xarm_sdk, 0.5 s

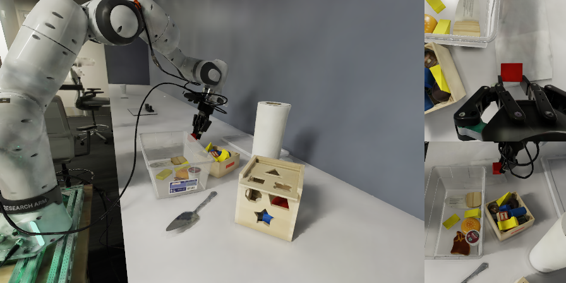R 556 229 76, -34 -2 -94, -4 100 -1, 39. Camera 205 -629 374, 43 84 -33, 90 -44 5
arm.set_servo_cartesian([555.6, 228.8, 76.0, -179.6, -19.6, -177.7])
arm.set_gripper_position(381)

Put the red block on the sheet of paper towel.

arm.set_servo_cartesian([558.7, 241.5, 45.0, -178.6, -20.4, -179.4])
arm.set_gripper_position(0)
